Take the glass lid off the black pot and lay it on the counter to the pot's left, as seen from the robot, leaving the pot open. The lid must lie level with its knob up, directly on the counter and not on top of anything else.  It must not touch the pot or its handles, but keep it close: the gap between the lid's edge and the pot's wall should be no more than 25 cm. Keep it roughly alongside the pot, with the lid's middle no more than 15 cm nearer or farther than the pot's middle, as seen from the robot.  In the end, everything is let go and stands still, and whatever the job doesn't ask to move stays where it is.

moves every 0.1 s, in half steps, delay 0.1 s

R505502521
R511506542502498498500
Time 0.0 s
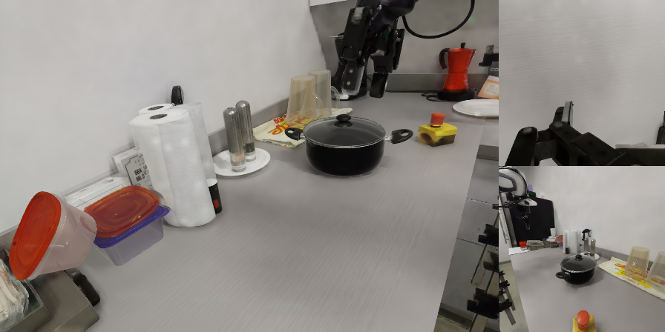C526 R539529354478596483433472431084e657430316

R517510571502498496500
R523512594505496495500
R521510591505496495500
R518510595505496493500
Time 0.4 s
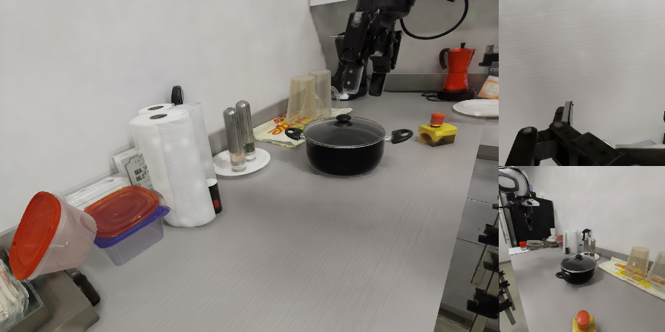C526 R541530362478596484433473431084e655430317

R518510595505494493500
R522510599505494491500
R517508575503494492500
R519508575503494490500
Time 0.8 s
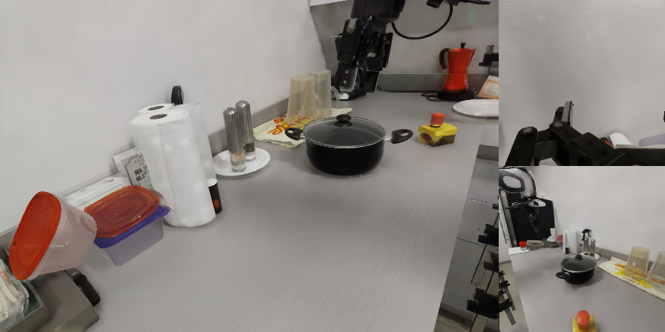C526 R544532375480597487433476430084e651430320

R520508579503494490500
R525510590503494490500
R521506571501496492500
R521508575501496492500
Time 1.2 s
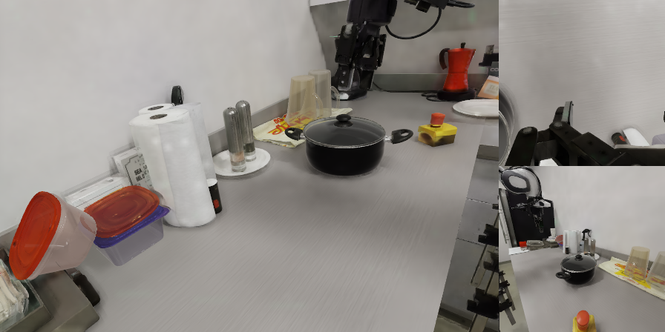C526 R546534386482598489433480429084e648430324

R522510581501494490500
R525512592503494490500
R521508573501494490500
R521510575501494490500
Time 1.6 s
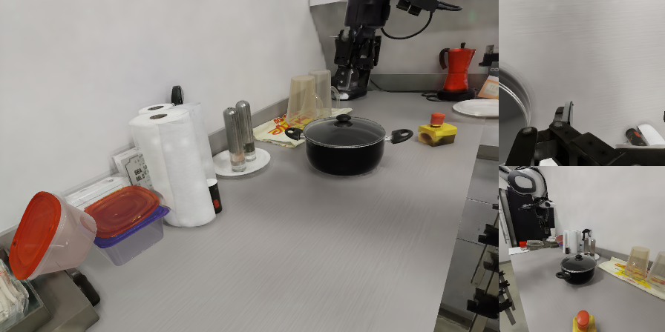C526 R549536397484598490433482428084e644430328

R520512579501494490500
R525514592503494490500
R521510573501494492500
R523512577501494490500
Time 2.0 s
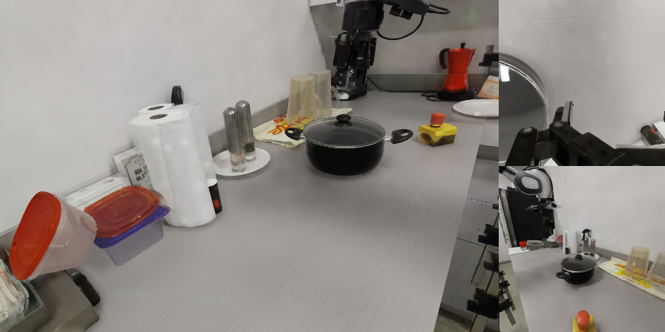C526 R552538407487599492433485427084e640431333

R522514581501494490500
R525516592503494490500
R521512571501496492500
R521516575501496490500
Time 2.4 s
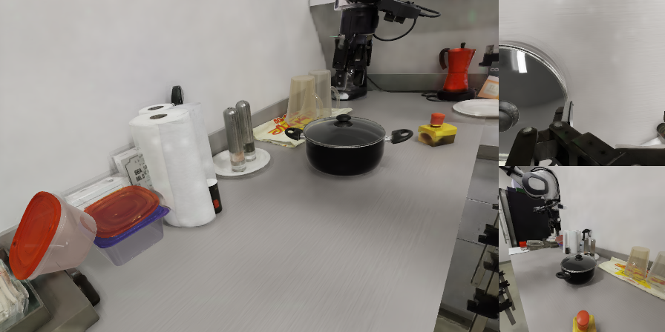C526 R554540418489599494434488426084e635432338

R522516579501494490500
R525518592503494490500
R521514573501494492500
R521518577501494490500
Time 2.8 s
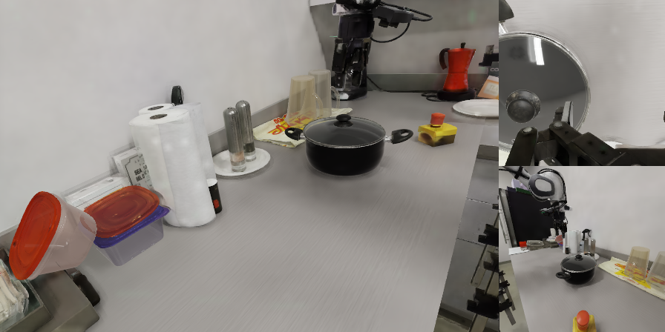C526 R557543429491599495434490425084e631434343

R522522579501494490500
R523524590501494490500
R521520571501494492500
R521524575501494490500
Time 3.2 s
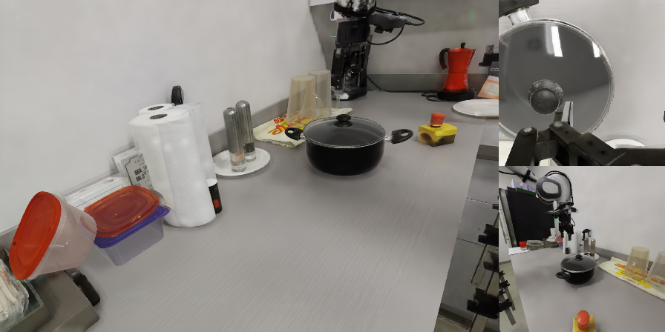C526 R560546440493600497435493424084e627437349

R521526575501494490500
R521528577501494490500
R520526569501496492500
R519526561501496492500
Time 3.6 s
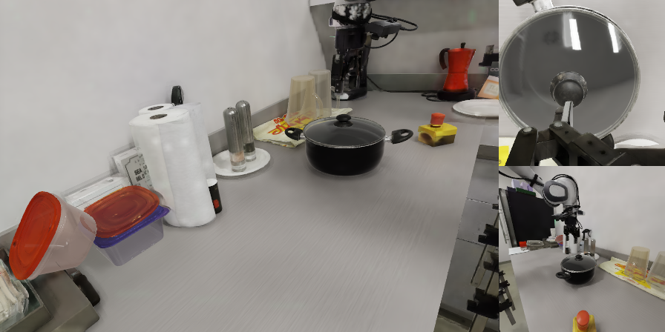C526 R562550449495600498436496423084e624441355

R516522552501496492500
R512518546501496492500
R511514540501496494500
R510512533501496494500
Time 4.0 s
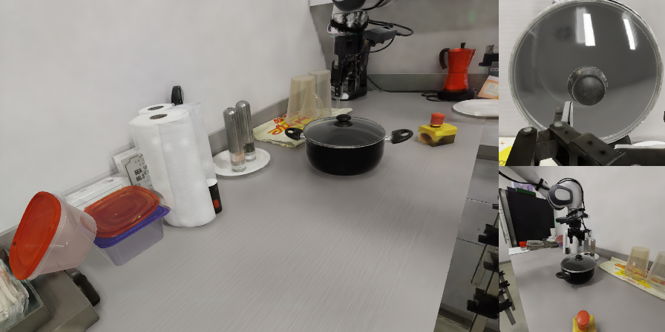C526 R564554456497600499436498423084e621444360

R511508526500496496500
R511506522500496496500
R511508522500496496500
R511508524500496496500
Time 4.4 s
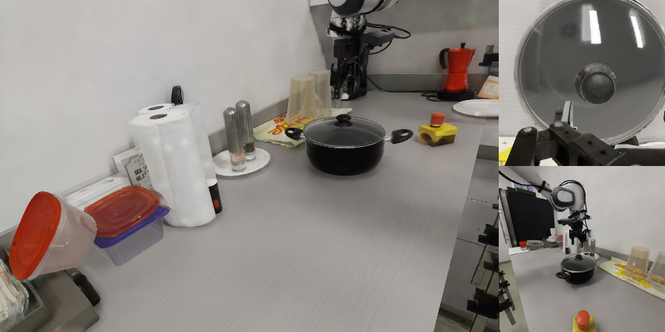C526 R564556459498600499436498423084e620446362

R511510526500496496500
R509508521
R508506517
R506502513
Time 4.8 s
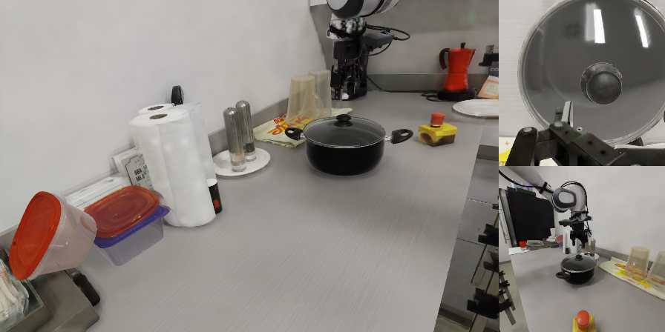C526 R565557460499600499437499423084e619447363

R505500511
R505498511
R507498509
R505498505
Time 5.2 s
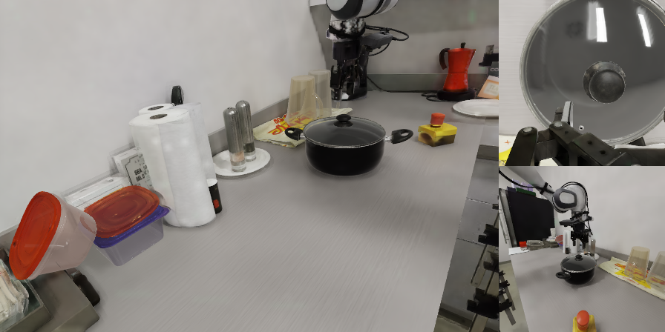C526 R565557461499600500437499422084e619447364

R504500500
hold
hold
hold
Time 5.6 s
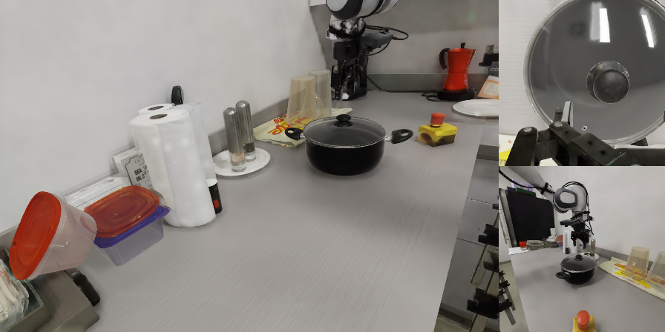C526 R565557462500600500438500422084e619447364

hold
hold
R499520496
R497540496
R497540496
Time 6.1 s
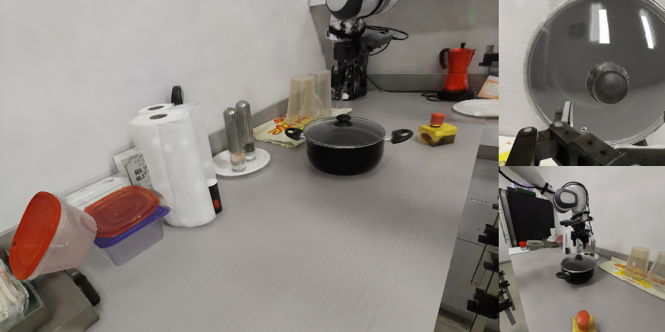C526 R566558462500600499438500422084e618448364

R496546498
R494544499
R492542501
R492536501505500505500
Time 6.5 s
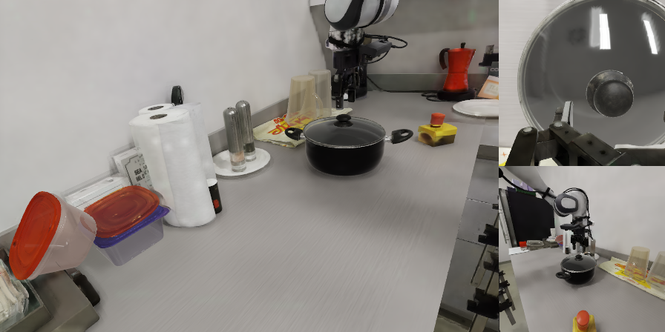C526 R566564461502600498438499422084e617450366

R490530499505500505500
R490526497503500504500
R490524497503500504500
R490522497503500504500
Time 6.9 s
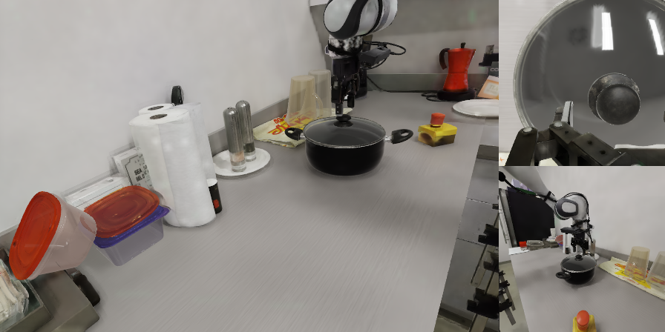C526 R566568462503600498438500422084e616451367

R492522499505502507500
R492522499505502507500
R492518497505502507500
R493512495503502506500
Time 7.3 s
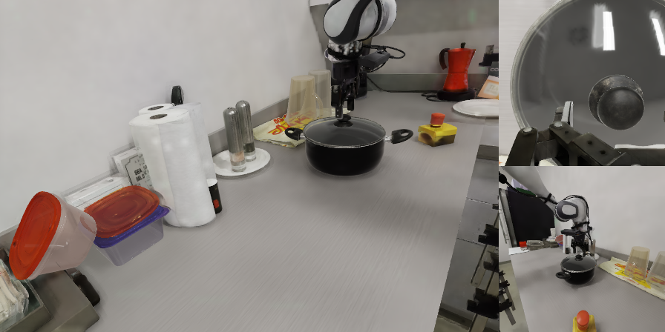C526 R566571462503600498438500421084e615452368

R491508495503502506500
R491504495503502506500
R490504497503502506500
R490504497503502506500
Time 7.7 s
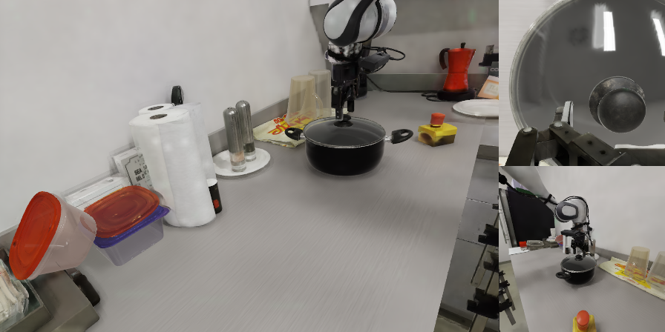C526 R566571462503600498438501421084e615452368

R493504495501502506500
R495502493
R499498494
R500496496
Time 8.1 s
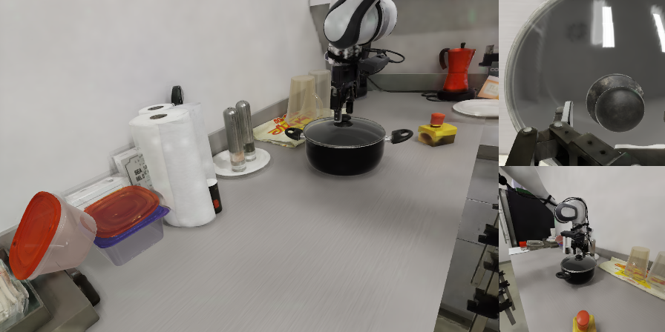C526 R565573462501600500438500422084e615452368

R502494498
R500492496
R500492496
R500494496
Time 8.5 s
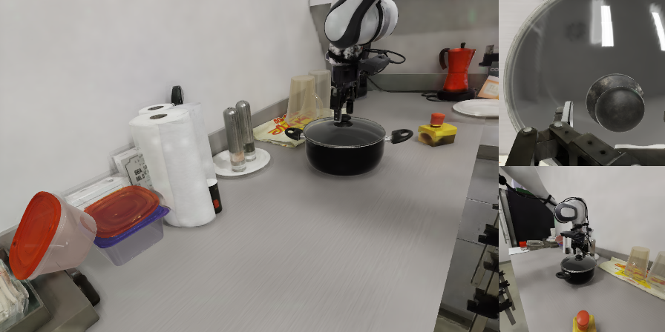C526 R565572462500600500437500422084e615452368

R500498496
hold
hold
hold
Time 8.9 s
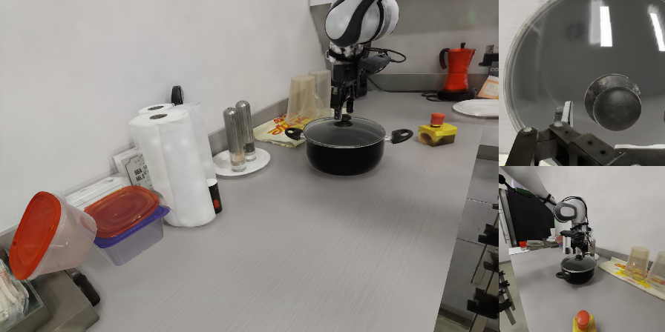C526 R565572461500600499437499422084e615452368

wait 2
R500500502500500498460
R500500502500500498460
R500500502500500498460
R500500502500500498460
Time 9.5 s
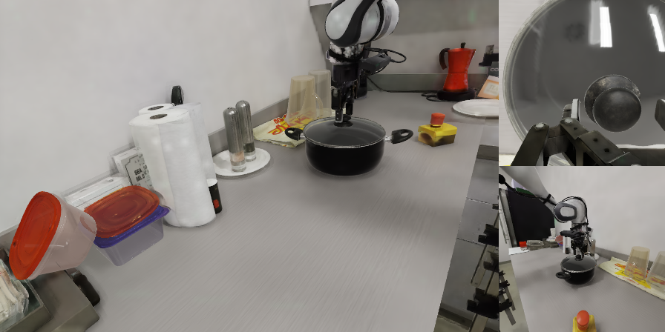C526 R565572461500600499437499422066e615452368

R500500502500500498460
R500500502500500498460
R500500500500500498460
R500500500500500498460
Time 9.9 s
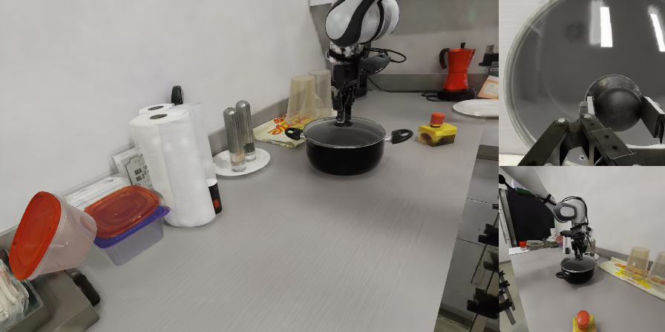C526 R565572461500600499437499422045e615452368

R500500500500500498460
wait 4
R500486502
R500470502
R500434502
R500398504
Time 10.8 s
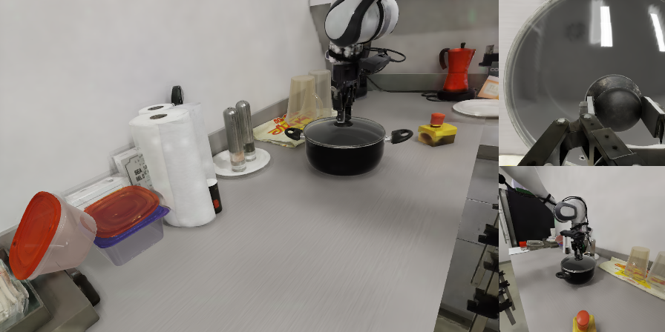C526 R565571461501600499438500421045e615451367

R501402506
R505420507
R507448505
R510470503
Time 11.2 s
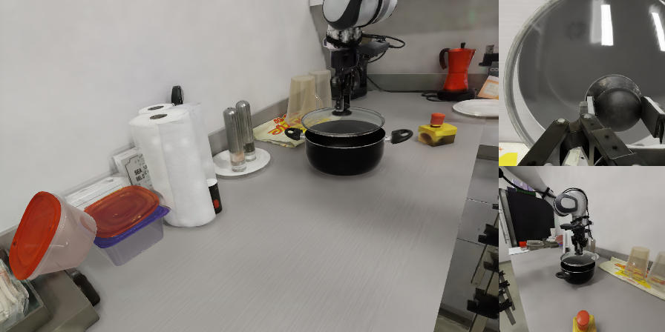C526 R564562461501600499439499421045e617449365

R508484503
R504490500
R502494498
R500496498
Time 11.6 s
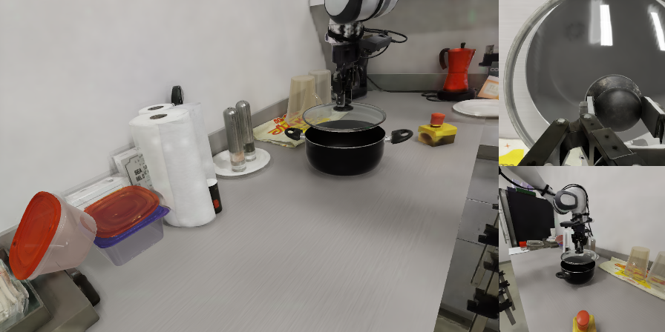C526 R565559462501600499437500422045e618448364

hold
hold
hold
hold
hold
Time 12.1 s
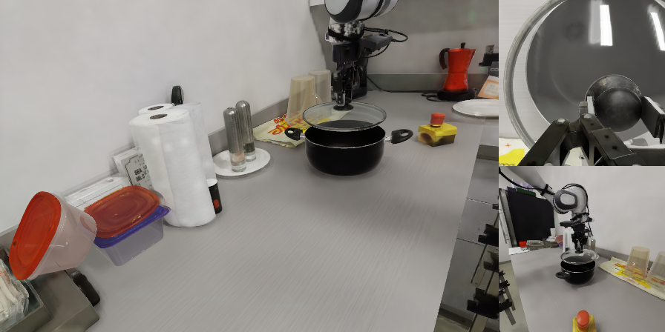C526 R565559461501600499437500422045e618448364

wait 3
R486500482
R474500463
R459498441
R449498425
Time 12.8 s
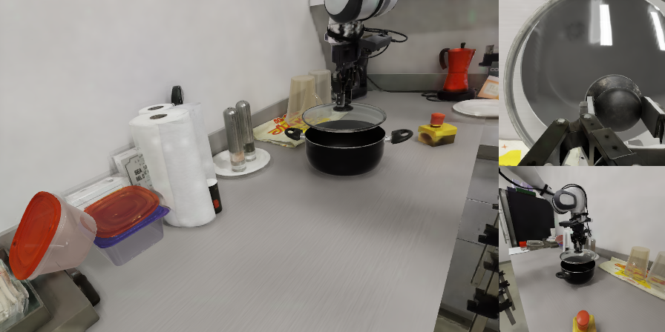C526 R564559459501600499437500422045e618447363

R452496430
R453496428502500502490
R454496430
R451498427502500502490
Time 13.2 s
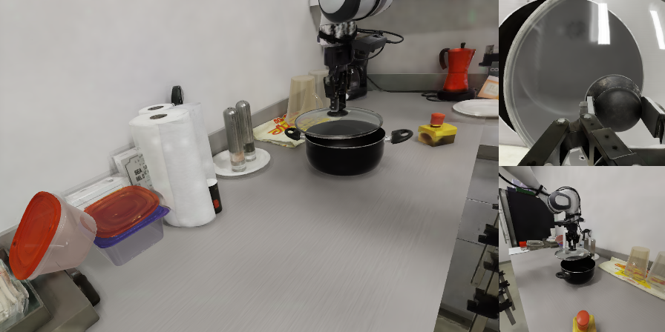C526 R556558447502600497438499422045e617445358

R462498449
R460498449
R458498446
R451498438502502502490
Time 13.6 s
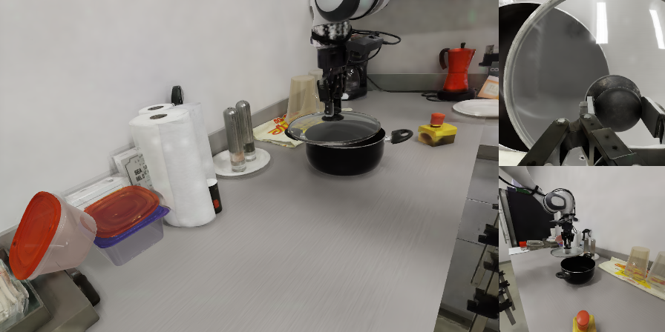C526 R550558436503600497438499421045e617443354

R460498451
R456498446
R455498444
R450500435
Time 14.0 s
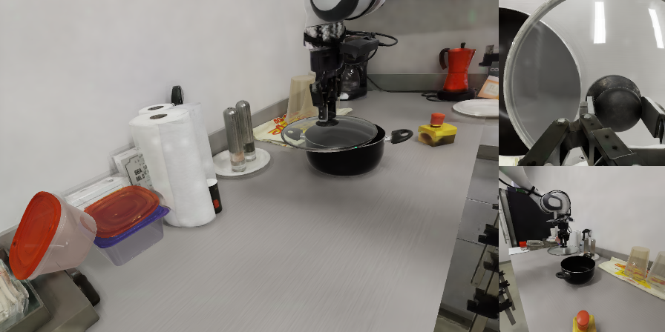C526 R544558427503600496438499422045e617441351

R458500450
R456502448
R454504446502500502490
R449508437
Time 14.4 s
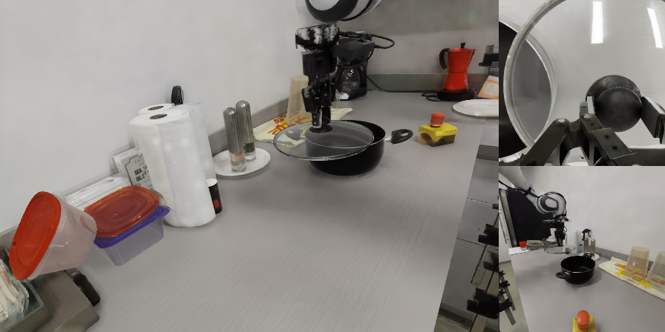C526 R538558417504600496438499422045e616440348

R458506452
R454512448
R452518448
R447524439
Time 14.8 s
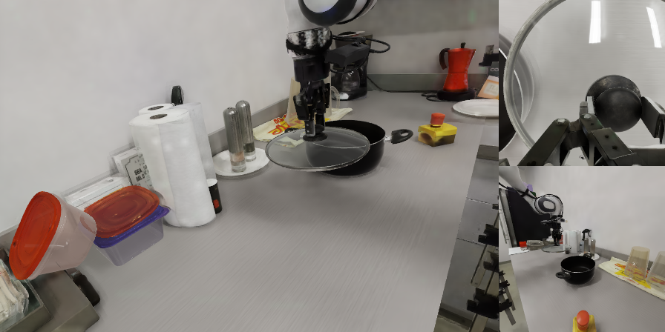C526 R532559407505600495438499421045e615440346

R457522454
R455534456502502502490
R455546458
R447558453
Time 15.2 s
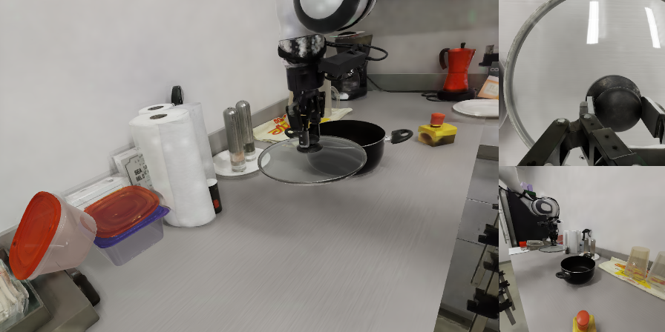C526 R527562398505600495438499421045e613441344

R454552468
R457566474
R462578481
R464592483
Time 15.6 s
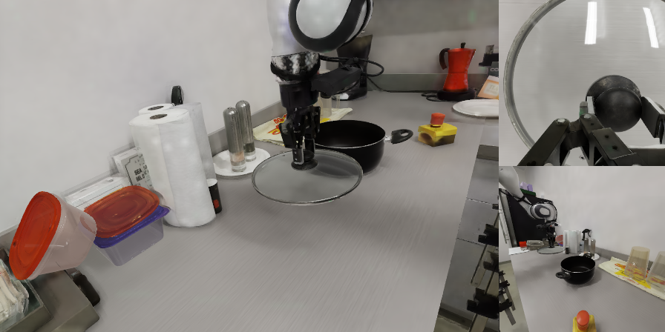C526 R523568391505600495438500421045e610442344

R469576490
R472582497
R477580505
R479576509
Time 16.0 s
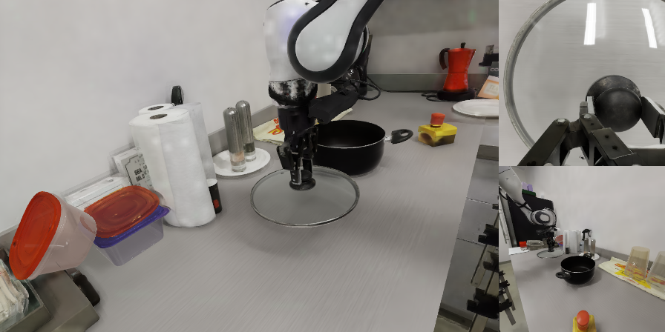C526 R521579388505600496438500421045e604446345

R481574510
R481566510
R481558510
R481546510
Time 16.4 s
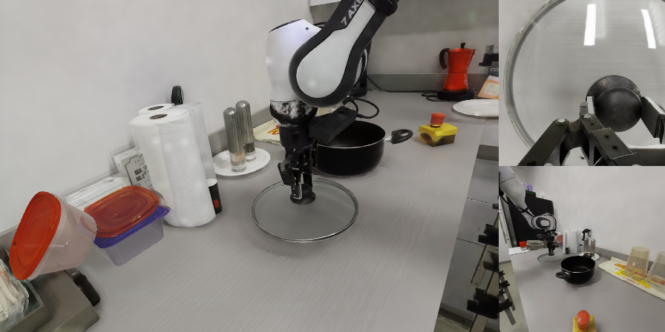C526 R521588387505600496438500421045e600450347

R481540510
R478534511
R478534511
R478534511
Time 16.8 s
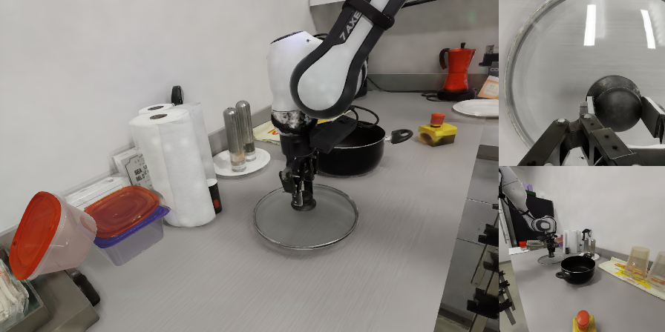C526 R521592387505600496438500421045e598452348

R478534511
R478534511
R478528511
R478522511
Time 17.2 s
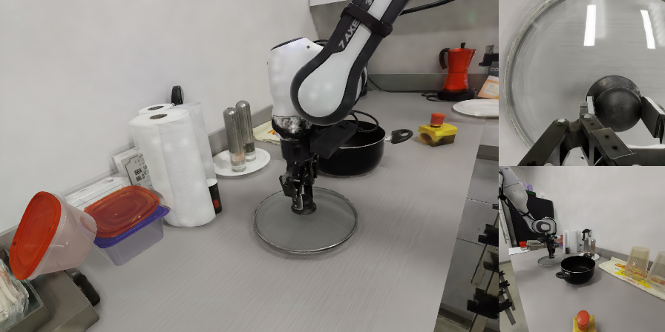C526 R521594387505600496438500421045e597453349

R478518511
R478516511
R483514508
R489512507
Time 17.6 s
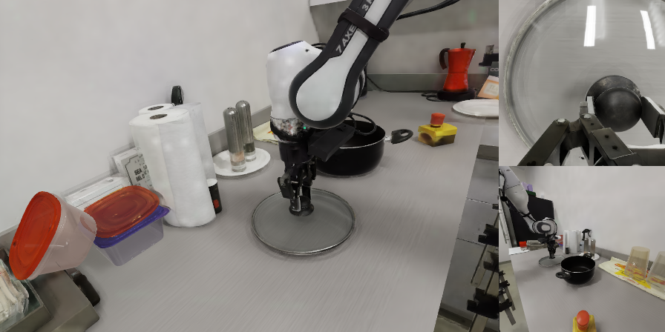C526 R520595388504600496438500421045e596454349

R494508503
hold
hold
R502498498
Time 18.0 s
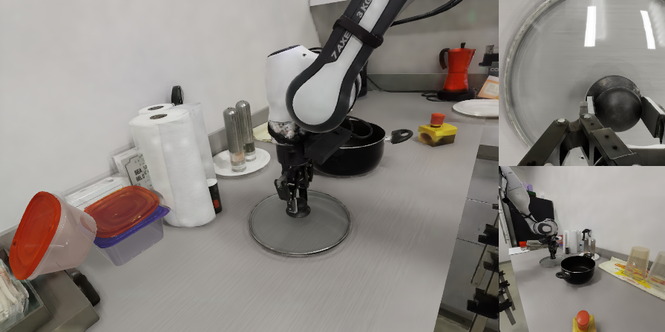C526 R518597389504600496438500422045e595455350

R504498497
R502498496
R502498496
R504498497
R504498497
R504498497
R504498497
R504498497498500500516
R504498499498500500516
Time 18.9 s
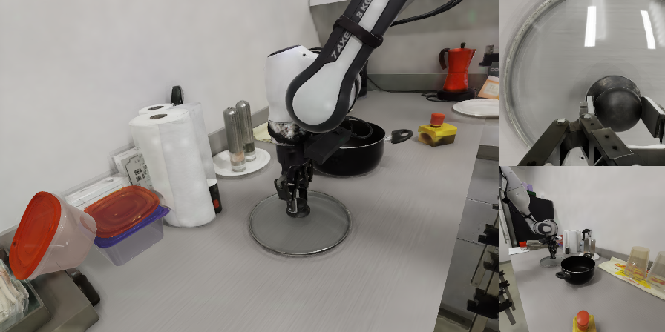C526 R518597389504600496438499422045e595455350

R504498499498500500516
R504500497498500500509
R507504495
R507506495
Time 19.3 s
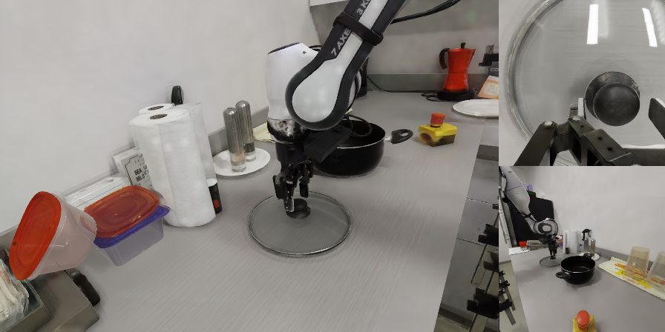C526 R518596389503600496437499422061e596455350

R507506495
R504504497
R502504498
hold
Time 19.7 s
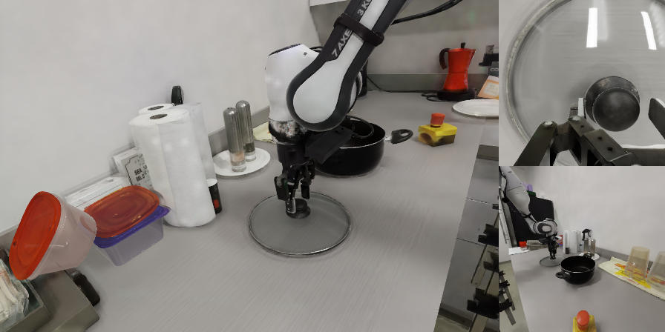C526 R518597389503600496437499422061e596455350

hold
hold
R500480502500498500523
R500460502500500500523
R502418498500500500520
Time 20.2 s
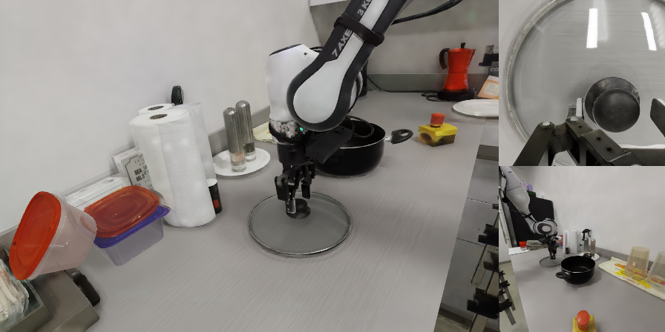C526 R518596389503600496438499422068e596454350

R504380497500500500512
R511360491
R520356486
R522398485
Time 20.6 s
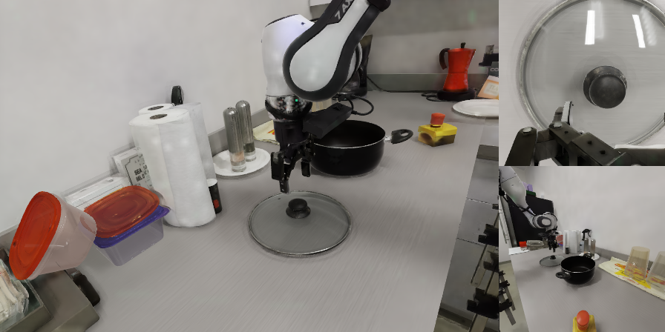C526 R518582389503600495438498422084e602449347

R520444486
R515482490
R509502495
R504506497
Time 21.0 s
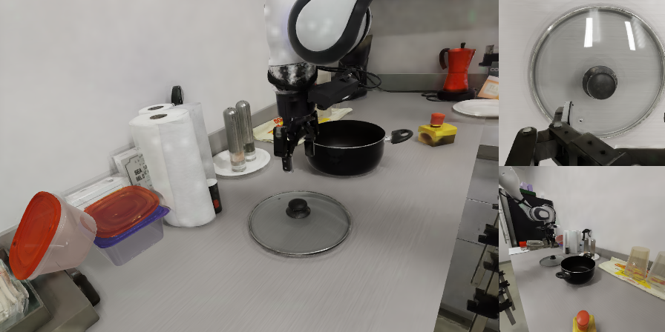C526 R520571387503600495438498422084e608443344

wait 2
R496500501
R496500501
R496500501
R496500501
R498500504
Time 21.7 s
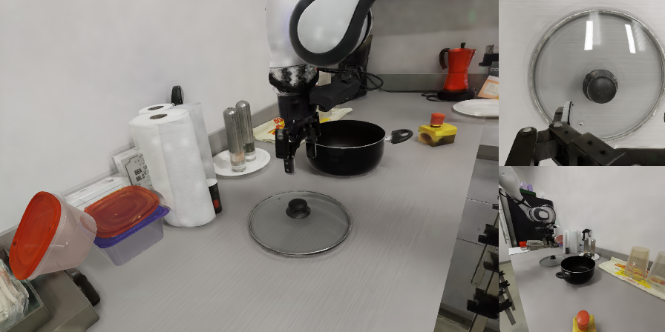C526 R521572387503600495438498421084e608443344

R498500504
R498500504
R498500504
R498500504
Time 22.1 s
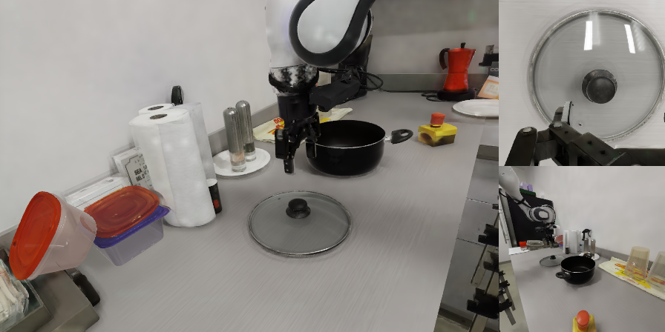C526 R521572387503600495438498422084e608443344

R498500504
R498500504
R498500504
hold
